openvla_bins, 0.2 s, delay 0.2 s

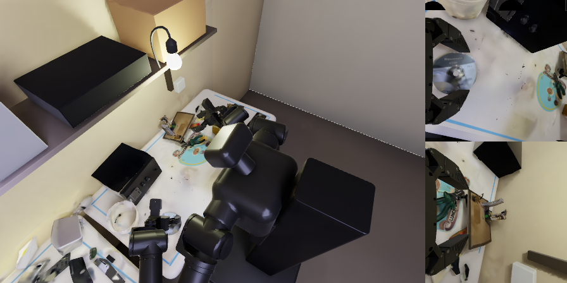R -123 -110 1307, -78 20 59, 26 -75 60, 108. L -229 382 1070, 2 16 99, 100 3 -2, 92. Camera 1123, 0 -60 -80

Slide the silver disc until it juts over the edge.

128 128 128 128 128 128 255 128 127 132 129 127 125 219
